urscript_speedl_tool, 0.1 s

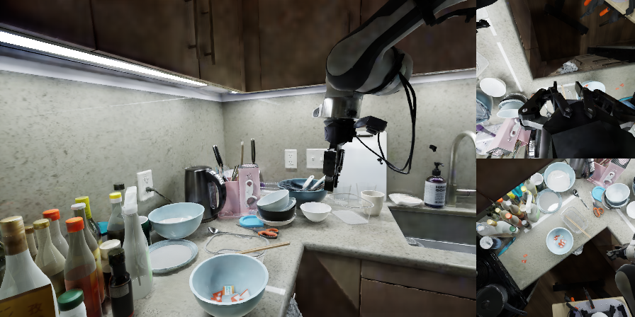R 233 168 581, -11 99 -2, -54 -8 -84, 46. Camera 432, -1 15 99, 100 5 0

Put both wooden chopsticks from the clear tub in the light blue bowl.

speedl(in_tool([-0.092, 0.012, 0.091, 0.06, 0.13, -0.24]), a=5)
rq_move(115)
